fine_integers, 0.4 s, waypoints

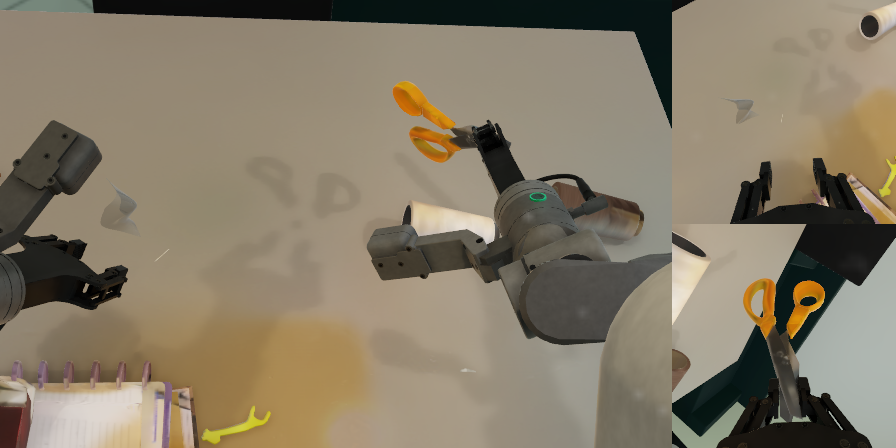R 554 -75 201, 90 -5 -43, 40 49 78, 18. L 447 302 153, 59 -42 -69, -57 -82 0, 41. Camera -1 194 854, 57 -13 -81, -8 -99 11
55423,-7470,20080,10707,17681,6116,1789,44691,30189,15312,25661,-8074,10868,4087

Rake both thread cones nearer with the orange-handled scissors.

54950,-8356,19023,19101,11837,11126,0,44673,30168,15297,25662,-8081,10863,4166
